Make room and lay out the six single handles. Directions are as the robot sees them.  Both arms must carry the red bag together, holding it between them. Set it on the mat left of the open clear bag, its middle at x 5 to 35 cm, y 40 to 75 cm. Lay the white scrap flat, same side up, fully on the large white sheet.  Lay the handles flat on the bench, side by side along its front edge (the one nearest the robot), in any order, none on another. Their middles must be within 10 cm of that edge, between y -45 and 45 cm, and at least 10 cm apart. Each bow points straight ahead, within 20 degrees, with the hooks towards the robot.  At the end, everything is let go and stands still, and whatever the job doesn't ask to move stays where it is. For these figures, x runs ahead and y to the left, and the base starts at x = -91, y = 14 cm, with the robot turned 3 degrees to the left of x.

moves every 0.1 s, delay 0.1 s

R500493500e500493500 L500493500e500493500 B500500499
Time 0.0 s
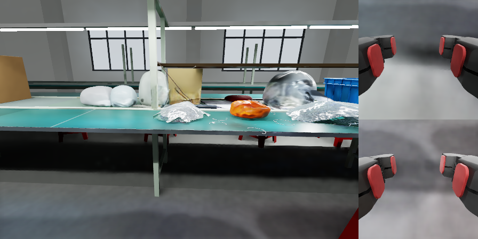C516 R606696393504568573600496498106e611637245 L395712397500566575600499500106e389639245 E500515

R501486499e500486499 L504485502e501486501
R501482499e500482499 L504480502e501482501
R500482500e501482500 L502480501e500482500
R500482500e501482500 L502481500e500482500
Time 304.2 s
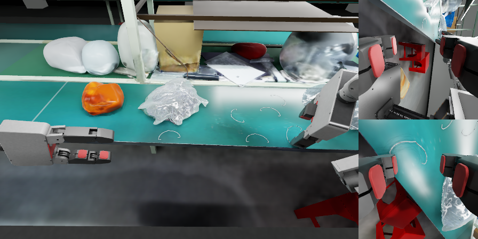C546 R621631362526589537545454577106e625588301 L434630340593533519533406501106e338605253 E500546

R493500503500507500500
R495499502500505500500
R495499503500505501500e479504504
R496499503500505501500e478504504
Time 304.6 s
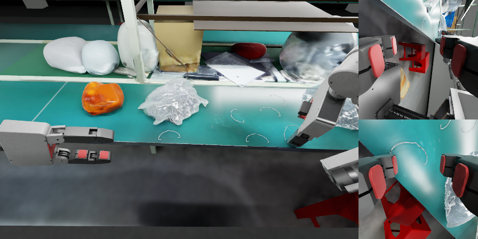C546 R619631363529589535551455573106e618588303 L434630340593533519533406501106e338605253 E500546

R495500502501506500500
R497500502501505500500
R496498503500505500500
R496497503500506501500
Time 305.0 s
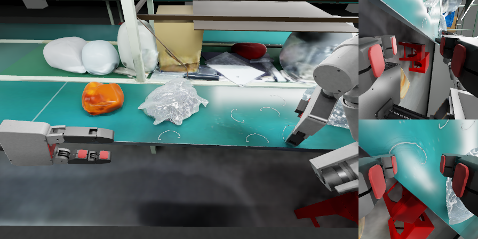C546 R618631364532589532556455570106e612589305 L434630340593533519533406501106e338605253 E500546

R495497504501505501500
R497498503501504500500e483501502
R497500503500505500500e479503502
R497501503500505500500
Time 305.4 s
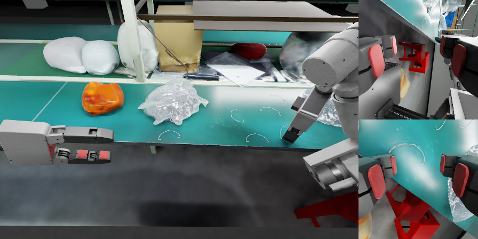C546 R616631365533589531561455565106e608588306 L434630340593533519533406501106e338605253 E500546

R498502502500503500500
R498502502500503500500
R497500503500504500500e481502500
R498499503501504501500e483503500
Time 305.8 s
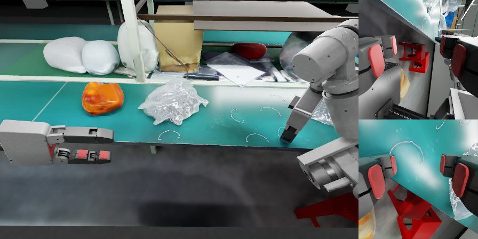C546 R616631366535589528562455564106e604588306 L434630340593533519533406501106e338605253 E500546

R498497502501503501500
R499496501
R499496500
R500500500
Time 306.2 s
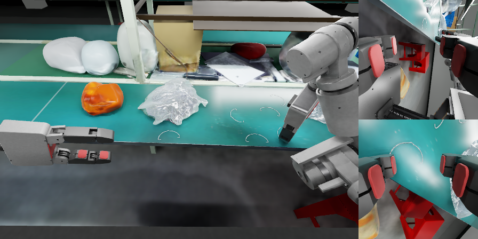C546 R616630367535589528564455562106e600588306 L434630340593533519533406501106e338605253 E500546

R500500500
hold
hold
hold
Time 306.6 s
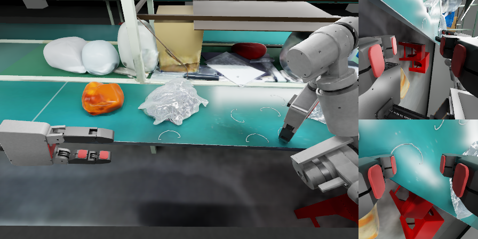C546 R616630366535589528565455562106e600588307 L434630340593533519533406501106e338605253 E500546

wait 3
R500491501
R500483503
R500484509503488500500
R499488513506475500500
R501493515506470500500e528518489
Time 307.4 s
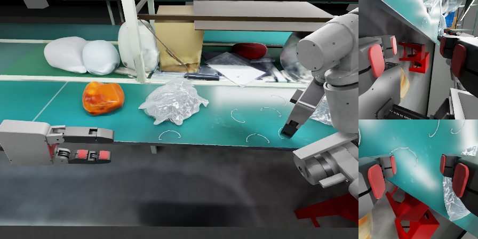C546 R615624370529588538553452570106e604588306 L434630340593533519533406501106e338605253 E500546

R501495517507470500500e530519486
R501496516507470501500
R501497513507469501500
R501497510507470500500
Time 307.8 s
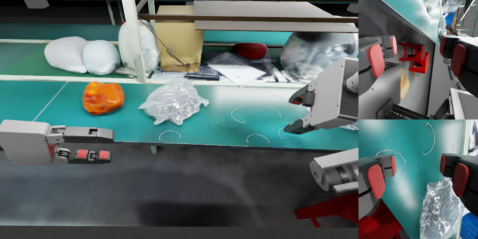C546 R615623376507583555519445581106e619595300 L434630340593533519533406501106e338605253 E500546

R501498509507470500500
R501498508507469501500e548510469
R501498508508469501500e547505468
R501498507507470501500
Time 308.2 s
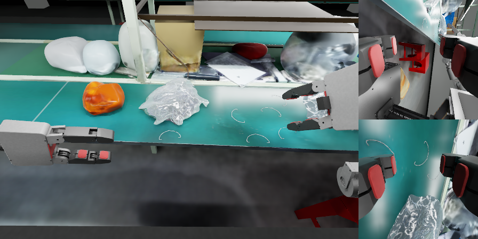C546 R615621380480577561483436575106e635599291 L434630340593533519533406501106e338605253 E500546

R500498507507470501500
R501498507507470501500
R500497507508470501500
R500497506508470501500e520467503
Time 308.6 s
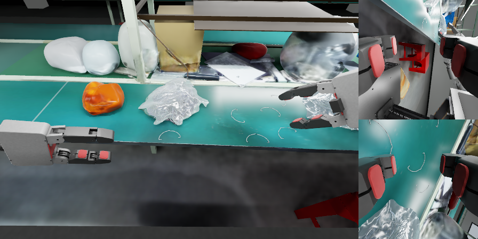C546 R615622383453571553454429553106e646594286 L434630340593533519533406501106e338605253 E500546

R500499506508470501500e522453506
R501503506505481501500
R501506507502493500500
R500507504
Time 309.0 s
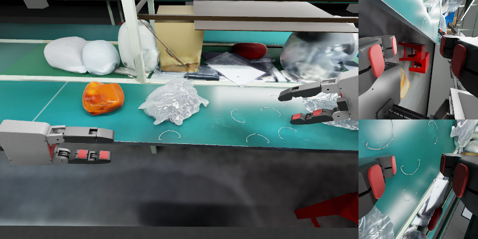C546 R615623385439566543442425533106e653583286 L434630341593533519533406500106e338604253 E500546

R500504501e504499497 Le500500502
R500503500e504503497 Le499504502
L501502500
L500502500
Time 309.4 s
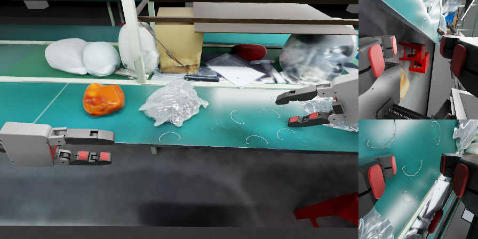C545 R617626385439567542442426533106e655582285 L436631341593533518533406501106e340604254 E500546

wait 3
R500501500
R500502500
R500502500
R500502500
hold
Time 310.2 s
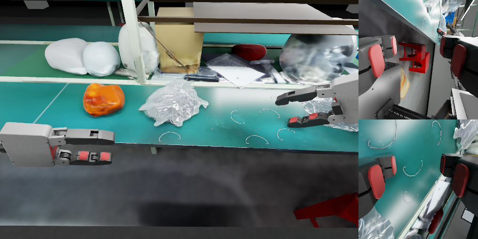C545 R617627385439567542442426533106e655582285 L436631341593533518533406501106e341605254 E500546

R500502500
R500500500
R500500500
hold
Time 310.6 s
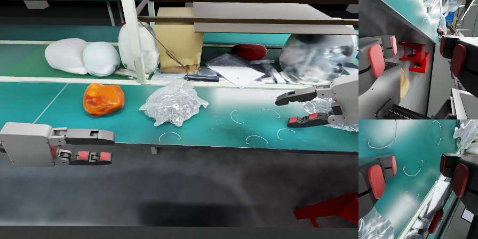C545 R617627385439567543442425533106e655583284 L436631341593533518533406501106e341605254 E500546

hold
R500500499
R500500497
R500499495
R499499493
R498500491500501501500
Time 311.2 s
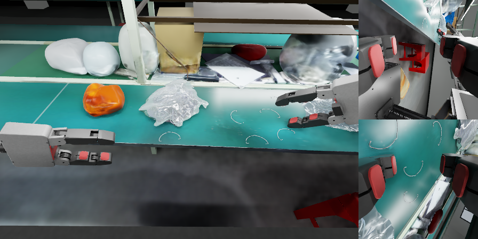C545 R617627384439567543442426533106e656584283 L436631341593533518533406501106e341605254 E500546

R498501490
R499503492500502500500
R499502493
R499501492499503500500
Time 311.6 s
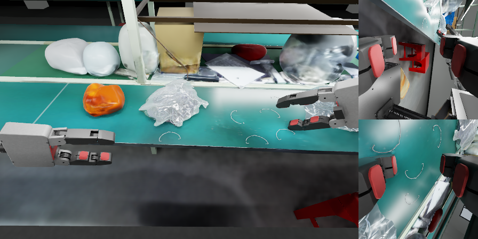C545 R617627381440566545442425532106e657588279 L436631341593533518533406501106e341605254 E500546

R499500492
R500501494
R499502495500502500500
R499501495500503500500e505506486
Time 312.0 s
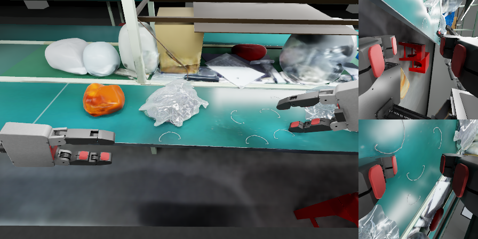C545 R616628378441566546443425535106e658591275 L436631341593533518533406501106e341605254 E500546

R499502495e506504488
R499500496500502501500
R499500496
R499501497499502500500
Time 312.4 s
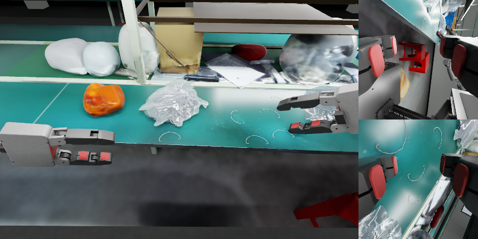C545 R616628376442566548444425535106e659593271 L436631341593533518533406501106e341605254 E500546

R499500497
R499500496500502500500
R499500496500503501500
R498501496
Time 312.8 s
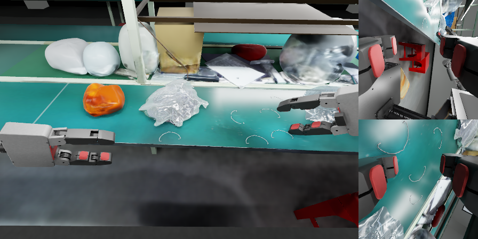C545 R616628375443566550445425537106e660595269 L436631341593533518533406501106e341605254 E500546

R499500496499502500500
R499500496499502500500
R499501497
R499500498500502500500
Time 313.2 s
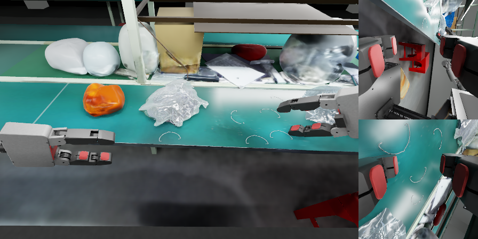C545 R615628374444566550446425538106e660596267 L436631341593533518533406501106e341605254 E500546

R498500497
R499501497
hold
hold
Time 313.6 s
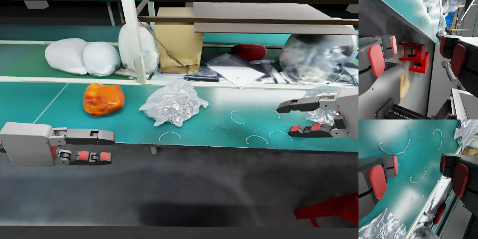C545 R614628373445566551446425539106e660597266 L436631341593533518533406501106e341605254 E500546

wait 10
R501496501
R502491502
R505482509499502504500
R507473515498505507500
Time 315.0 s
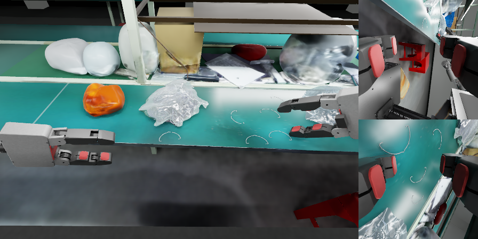C545 R615625374444566551449425541106e660596267 L436631341593533518533406501106e341605254 E500546

R505480513495510516500
R502491510493515524500
R501498508492517527500
R501499508492516527500
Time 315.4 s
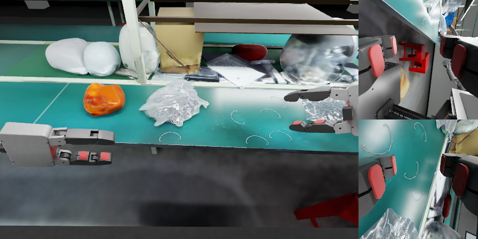C545 R617620379437553557482419555106e660598265 L436631341593533518533406501106e341605254 E500546

R501500510491516527500
R501500510491517526500
R501501510492517526500
R501502510492516526500
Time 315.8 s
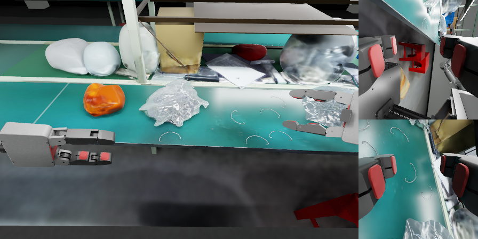C545 R618620383435535567528429564106e655608256 L436631341593533518533406501106e341605254 E500546

R501503510491517527500
R501503510491517527500
R501507514492517527500
R502510519492517526500
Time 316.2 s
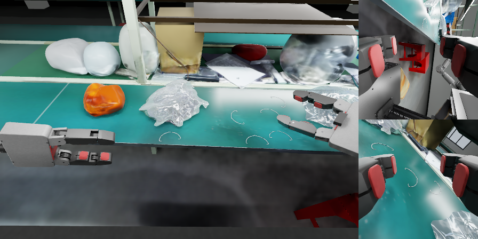C545 R619622388442519580567456559106e646619247 L436631341593533518533406501106e341605254 E500546

R501516522491516526500
R502518524492517527500
R501521523494515524500
R499524521496512520500
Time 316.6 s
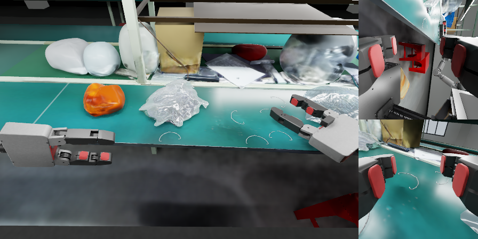C545 R620629397457510590590492544106e632628242 L436631340593533518533406501106e341605254 E500546

R498519515499506511500
R498514509502501504500
R500505504
R500501502
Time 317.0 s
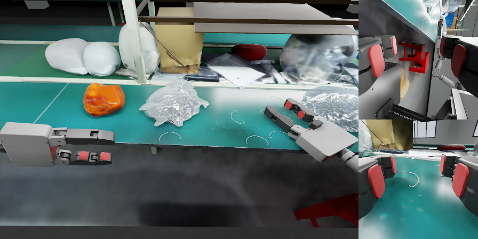C545 R619634402460504592592499540106e625631243 L436631340593533518533406501106e341605254 E500546

hold
hold
R501501499499502501495
R501502499499503501495
R500503498500503500492
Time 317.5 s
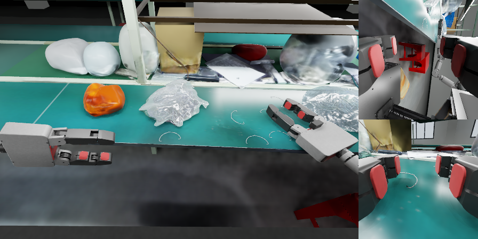C545 R620634402463504593593500537105e623632242 L436631340593533518533406501106e340605254 E500546

R501503498500504500492
R501504497500505500492
R501503498500505500492
R501503498500505500495
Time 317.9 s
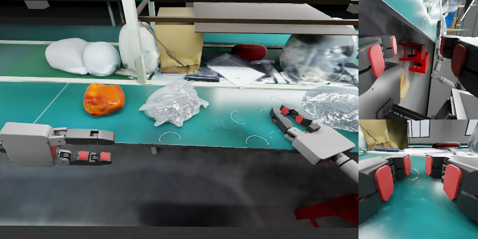C545 R620637401468505595595502531084e618633238 L436631340593533518533406501106e340605254 E500546

R500503498500505500492
R500503499500503500517
R500503500500501500492
R500504500500500500507
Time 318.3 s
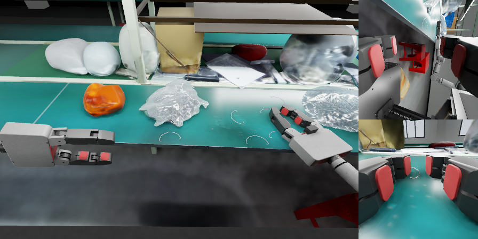C545 R620637400473504596596502527057e614634236 L436631340593533518533406501106e340605254 E500546

R501503500500500499492
R500500500500500500509
R500500500
R500500500500500500524
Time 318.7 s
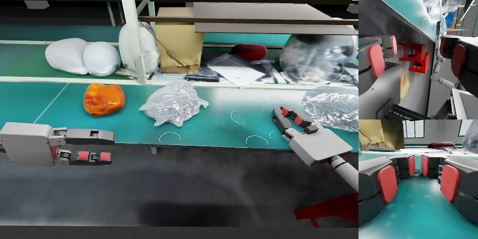C545 R620638400473504596596502527050e614634236 L436631340593533518533406501106e340605254 E500546

hold
R500499500500500500513
hold
hold
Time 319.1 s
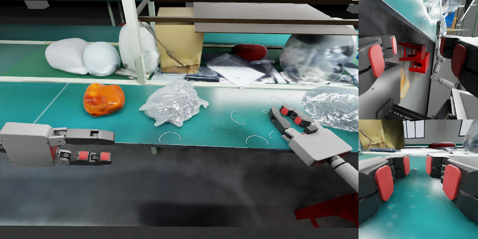C545 R619638400472504596596502528036e614634236 L436631340593533518533406501106e340605254 E500546

R501500500500500500515
hold
R500500500500500500515
hold
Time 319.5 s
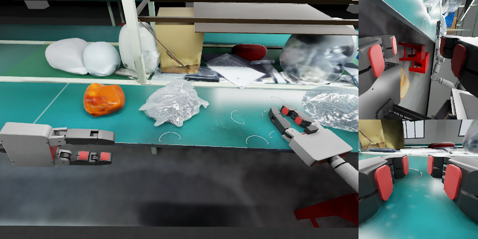C545 R620638400473504596596502527046e614634236 L436631340593533518533406501106e340605254 E500546

hold
R500499500500500500514
hold
R500500500500500500517
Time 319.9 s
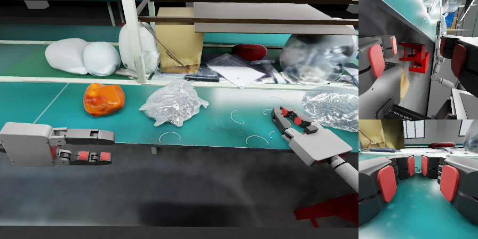C545 R619638400472504596596502528053e614634236 L436631340593533518533406501106e340605254 E500546

hold
R500500500500500500508
hold
hold
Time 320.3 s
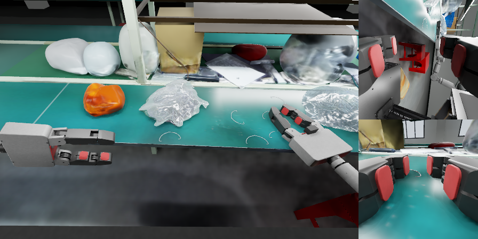C545 R620638400473504596596502527024e614634236 L436631340593533518533406501106e340605254 E500546

R500499500500500500516
hold
R500499500500500500514
hold
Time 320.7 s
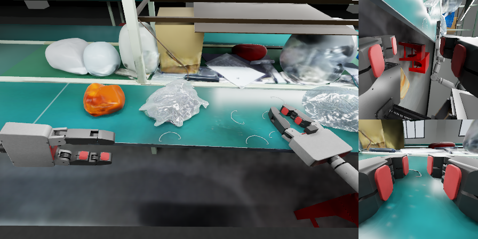C545 R620638400472504596596502528048e614634236 L436631340593533518533406501106e340605254 E500546

hold
R500500500500500500513
hold
R500500500500500500518
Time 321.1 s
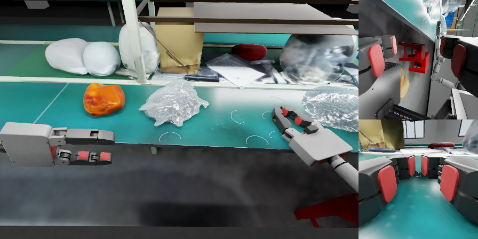C545 R620638400473504596596502527053e614634236 L436631340593533518533406501106e340605254 E500546

hold
R500499500500500500508
R500499500500500500505
hold
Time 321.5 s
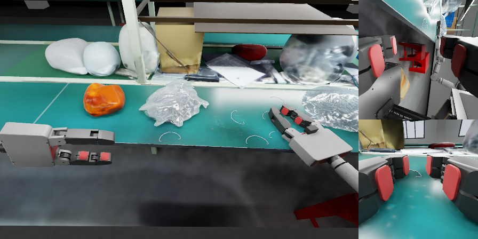C545 R620638400473504596596502527027e614634236 L436631340593533518533406501106e340605254 E500546

R500500500500500500520
hold
R500499501500500500515
hold
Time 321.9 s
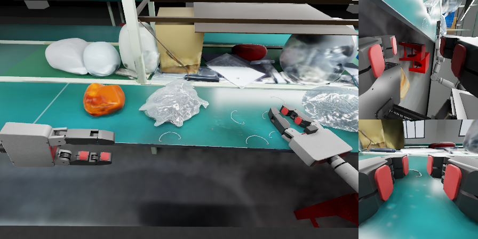C545 R619638400472504596596502528044e614634236 L436631340593533518533406501106e340605254 E500546

R500500500500500500507
hold
hold
R500499500500500500513
